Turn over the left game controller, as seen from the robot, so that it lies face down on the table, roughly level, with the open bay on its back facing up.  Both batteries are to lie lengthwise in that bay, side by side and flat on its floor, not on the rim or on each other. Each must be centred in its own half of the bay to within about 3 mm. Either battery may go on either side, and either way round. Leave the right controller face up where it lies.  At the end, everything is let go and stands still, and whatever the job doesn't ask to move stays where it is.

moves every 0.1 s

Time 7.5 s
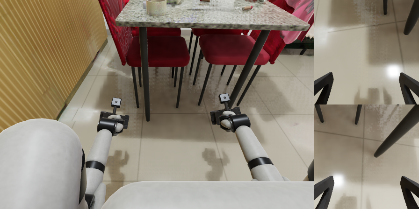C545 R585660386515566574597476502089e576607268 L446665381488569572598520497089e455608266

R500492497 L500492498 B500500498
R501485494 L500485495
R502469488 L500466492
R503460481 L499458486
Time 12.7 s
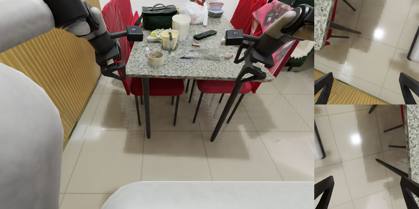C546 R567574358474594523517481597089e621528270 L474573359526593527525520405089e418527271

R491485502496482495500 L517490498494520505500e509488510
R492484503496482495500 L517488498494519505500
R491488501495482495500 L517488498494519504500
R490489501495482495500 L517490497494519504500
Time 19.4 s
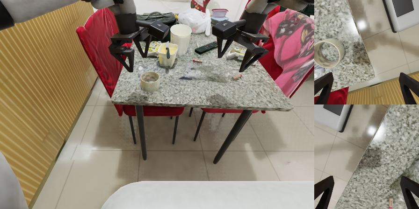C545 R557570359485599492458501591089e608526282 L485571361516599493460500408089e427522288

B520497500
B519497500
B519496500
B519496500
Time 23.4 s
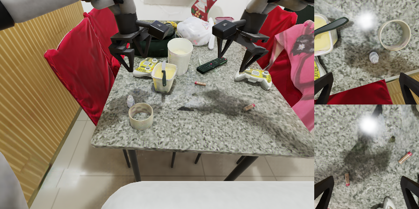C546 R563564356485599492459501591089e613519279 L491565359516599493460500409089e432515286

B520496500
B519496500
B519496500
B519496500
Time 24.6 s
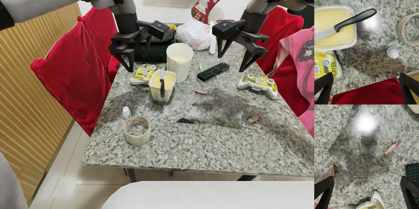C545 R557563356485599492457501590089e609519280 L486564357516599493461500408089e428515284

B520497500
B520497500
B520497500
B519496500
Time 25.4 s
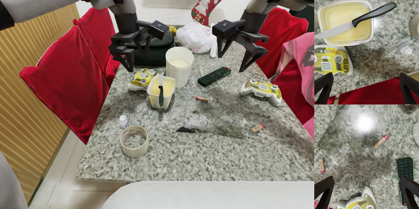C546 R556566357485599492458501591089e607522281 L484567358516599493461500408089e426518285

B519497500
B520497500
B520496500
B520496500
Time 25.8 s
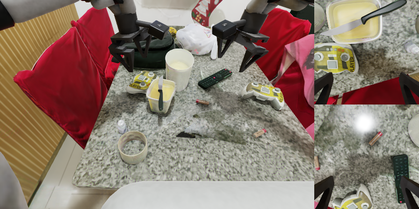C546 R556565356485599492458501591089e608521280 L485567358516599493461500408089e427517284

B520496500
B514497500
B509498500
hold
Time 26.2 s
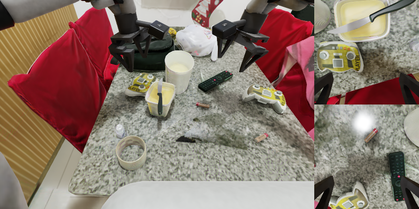C546 R555565357485599492457501590089e607520281 L484566358516599493461500408089e426516284

hold
hold
hold
L499503506500500500460
L499508511500500500460
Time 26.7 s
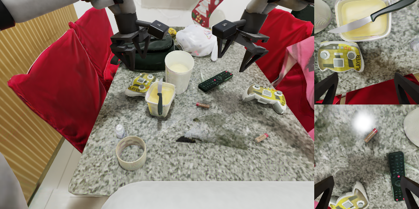C546 R555565357485599492457501590089e607520281 L484566359516599493462500408065e427517285

L500515520499501500466
L500522526499501500487e516506517
L500520522e516501514
L501519522
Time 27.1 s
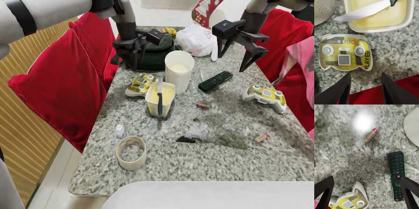C546 R555565357485599492457501590089e607520281 L482574368515599492462498408041e431520291

L503515524
L502518523501502499500
L501518514
L502516510e513499508
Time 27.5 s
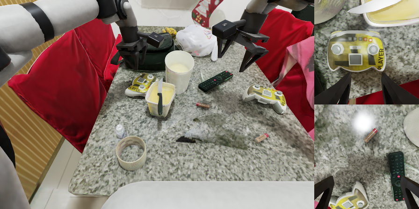C546 R555565357485599492457501590089e607520281 L482580376516599493460500408041e436524295

L502512510e513495507
L502508508
L504506507
L502506506
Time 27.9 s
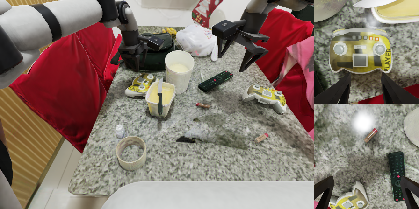C546 R555565357485599492457501590089e607520281 L482583379516598493460500408041e439523297

L501506505
L501509503e508496503
L502509502e508495503
L502507501
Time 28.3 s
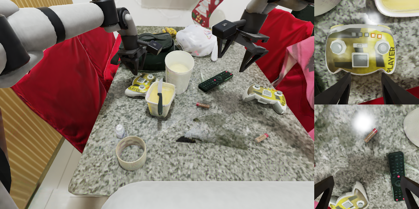C546 R555565357485599492457501590089e607520281 L481588380515599492460499408041e441523298

L504500501
L503500500
hold
hold
L501501501
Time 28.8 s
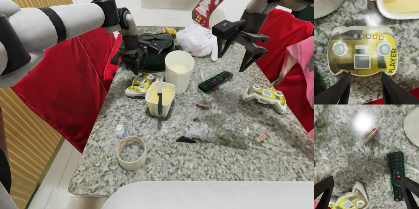C546 R555565357485599492457501590089e607520281 L481588380515599493460500408041e441523298

L502502501
L502505501
L502507501
L502507500
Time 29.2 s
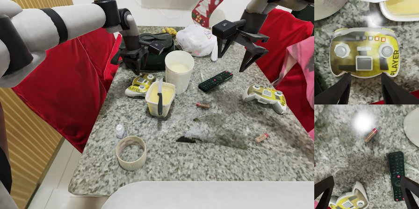C546 R555564357485599492457501590089e607520281 L482588380516598493460500408041e442523299

L502508500e506498503
L502508501e507497503
L502506501
L504503502
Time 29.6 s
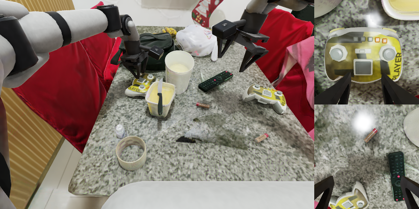C546 R555564357485599492457501590089e607520281 L482592380515599493460499408041e443524300

L503505502
L501505501
L502506501
L502508501
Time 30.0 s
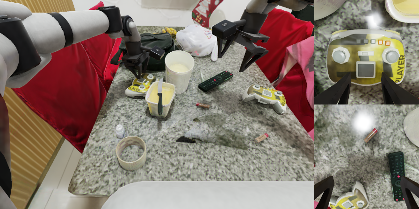C546 R555564357485599492457501590089e607520281 L483593381516598493460500408041e444524300

L502508501
L501507500
L501507501e505499502
L500507500e506498502
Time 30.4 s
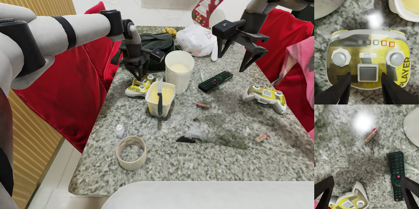C546 R555564357485599492457501590089e607520281 L483596381516599493460500408041e445525301

L501507499
L503502501
L501503501
L500505501
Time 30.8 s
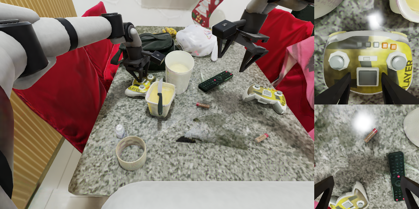C546 R555564357485599492457501590089e607520281 L483598382516598494460500408041e446525301

L500505500
L501506499
L501507499
L501507499
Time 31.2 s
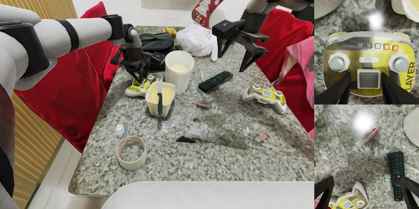C546 R555564357485599492457501590089e607520281 L484599382517598494460501408041e446526301

L500506499
L500506499
L500500500
hold
hold
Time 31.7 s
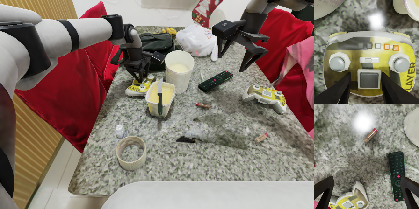C546 R555564357485599492457501590089e607520281 L484599382517598494460501408041e446526301

hold
L500501499500500500460
L500501499500500500460
L499501500500500500473
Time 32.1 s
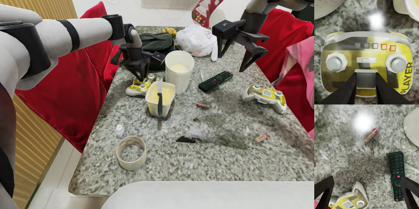C546 R555564357485599492457501590089e607520281 L484599382517598494460501408025e446526301

L499500499500500500476
L500501499500500500476
L499500500500500500476
L500498499
L499496500
L501496500
L501497500
L501497500
L501496500
L501496500
L501497500
L500497500
L500498500
L500498500
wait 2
L499494500
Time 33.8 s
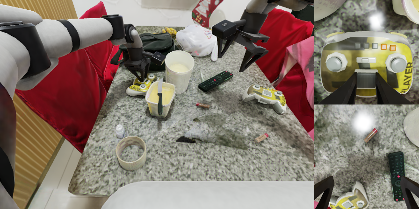C546 R555564357485599492457501590089e607520281 L484599382517598494460501409025e446526301

L498490501
L495479502
Re495485497 L493470504
Re494482497 L493461506
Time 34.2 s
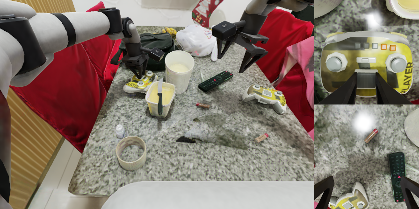C546 R556565357485598491457502590089e607518280 L482593382515599492459499409025e445523300

R501495502 L493459506
R497494501502498503460 L494459503501499498490
R497500496502497505460 L494460502500497496490
R495500493505496510460e505487484 L500461498498496491490
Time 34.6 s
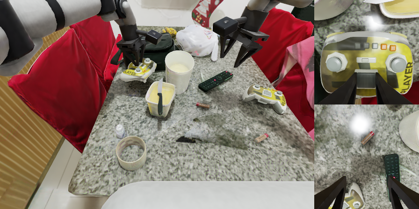C546 R553563357480598495454495589047e607516278 L481579382520598492461500408025e444518299

R497501491506496513466e508487478 L506463494496495487490
R498499490507495514482 L508471489495494485490
R497495491509495516494 L509477487495493484490e489490489
R495498489509494517500 L510484485495493483490e487492488
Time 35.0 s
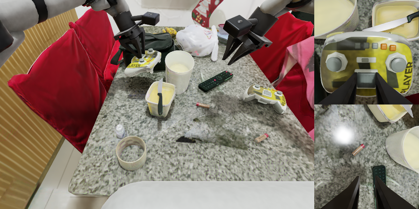C546 R550561354460592504449474582020e611514270 L486569376542590486467500405025e440516295

R497502488508495517500 L509487485495493483490
R496500489507495518500 L509490484495493483490
R496498489507495518500 L509491484494492483490
R496498490508495518500 L508492484494492483490
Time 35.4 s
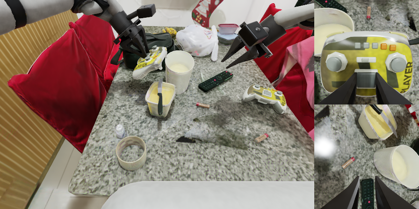C546 R548560350439579510449453572020e614515264 L491564369563576484476500403025e433515290

R495498489508495518500 L508493484494492483490
R495498489507495518500 L508493484494492483490
R495497489507495518500 L508493484494492483490
R496497490508495518500 L509493484493493483490
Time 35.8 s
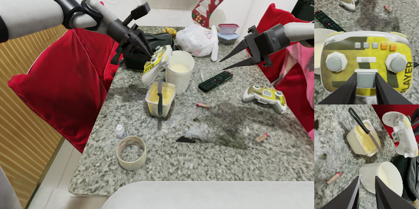C546 R543558345421561511456432560020e616517262 L496562362581557484484495401025e427517284

R497498490508495518500 L508492484494493483490
R498499491507495518500 L509492484494493483490
R498497492507495518500 L509492484494492483490
R495497493508495518500 L509492485494492483490
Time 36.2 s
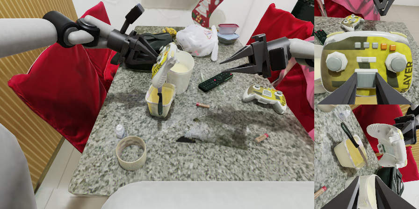C546 R541557341409539510469417546020e617522263 L500559355593535488491489401025e422519278

R490497493508494519500 L509491484494493482490
R484498495507494519500 L508492485494493482490
R480498497507494519500 L508492485494492483490
R479498498506494517500 L508492486494493484490
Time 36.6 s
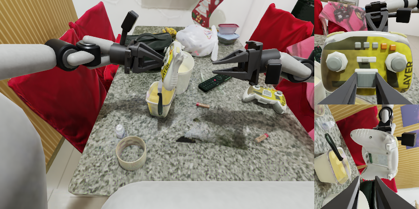C546 R535556339401516504486406532020e617532269 L505557347599510494496482402025e418522273

R481499499504495514500 L507492488495494486490
R485499500503496511500 L505494492496495489490
R491499500501498508500 L504495493497495491490
R495499500500499506500 L503495495497496492490
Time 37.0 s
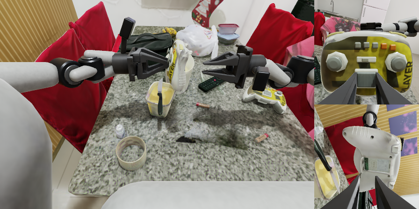C546 R529556339400505500496403526020e616541273 L507555343600495499498477403025e416524270

R497499500499499504500 L503495495497497493490e496507496
R497498500499499504500 L503496497498497494490
R498498499499499503500 L502497498499497495490
R500499500498499503500 L501497498498497495490
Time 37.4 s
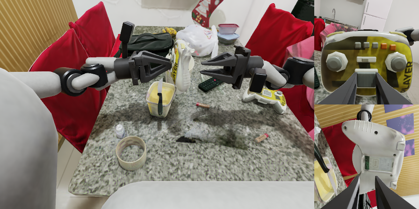C546 R528556339400502499498403524020e615543274 L509554341599488502499475403025e415526269

R500499500498499502500e499502501 L502495497498497494490
L501496498499497496490
R501499499498500502500
R500499499497500502500 L499499502
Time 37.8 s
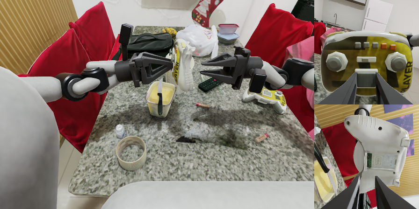C546 R528557339400501499499403525020e615544274 L509553340599484504500474403025e414526269

R501498500 L500498502
R501497500 L500498502
R501497501 L500498501
R500498500 L500498501
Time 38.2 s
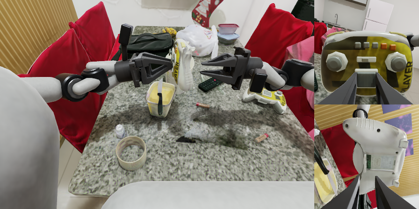C546 R528556339400500499500404526020e615544274 L509553340599484505501474403025e414526269

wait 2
R496499500
R492500500
R486501500500501500500
R482502498
R486503497
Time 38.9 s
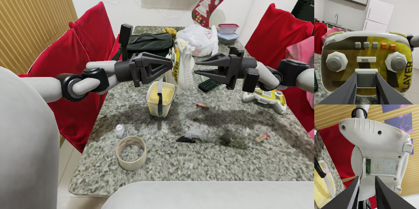C546 R523556339400500499500403526020e614545274 L509553340599484505501474404025e414526269

R490503499500501500500
R490502500
R490502499
R491502500
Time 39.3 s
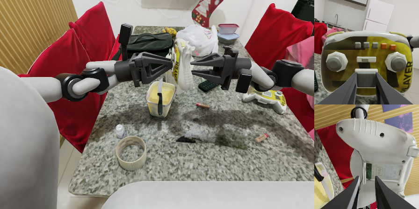C546 R520556339400500500501403526020e614546275 L509553340599484505501474403025e414526269

R491502500
R492502499
R493502499
R493503499
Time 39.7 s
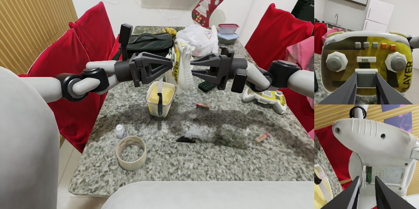C546 R518556339400499501501404526020e613547276 L509553340599484505501474403025e414526269

R495503499
R497502499
R499502499
R499502499
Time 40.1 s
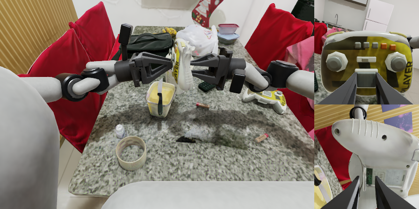C546 R517556339400499500501403526020e613547276 L509553340599484505501474403025e414526269

R499502499500500499479
R499502500500500499479
R499501500500500500491
hold
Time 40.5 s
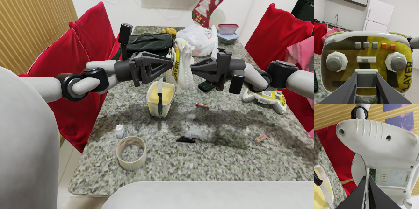C546 R517557339400500500500403526003e613547276 L509553340598483505501474403025e414526269

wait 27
L500499500500501500518
L500499500500500500518
L500499500500500500517
R501497501
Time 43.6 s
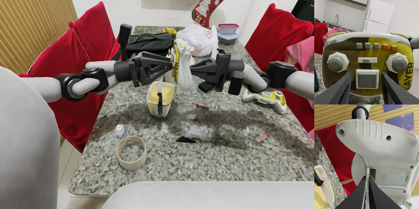C546 R517558339400500500500403526003e613547276 L509553340598484506501474404041e414526268

R501498501
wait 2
R500498500
hold
L489501499
L478503498
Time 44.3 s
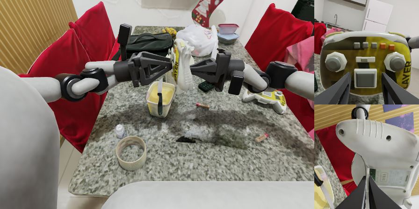C546 R517557339400500500500403526003e613547276 L508553339599483504500474403041e414526268

L470504499
L468505501
R501501499500500497497 L480503501500500503487
R503503498500500495497 L491502502501501505487
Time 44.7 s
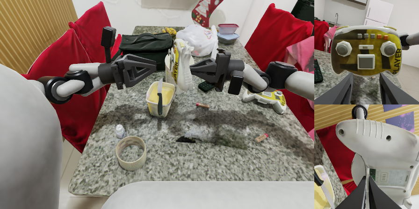C546 R517558338400501500499404527003e613547276 L498555340599485505501473404031e413524264

R506508494501499489497 L498501501503503509492
R508509493503498485497 L498501501504504513500
R509510492504497482497 L497501503505504517500
R510512491504497481497 L496501504506504518500
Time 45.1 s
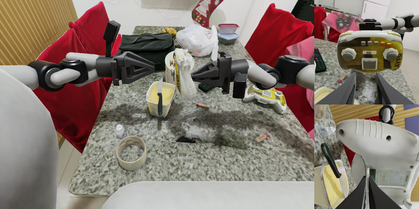C546 R520563336402521498479405524003e615540274 L497557340600504499500478402027e414520264

R510514490504497480497 L497501504506505518500
R511514491504498480497 L497501503505505518500
R511514492504498479497 L498501503505505518500
R512514491504497479497 L498501502506506518500
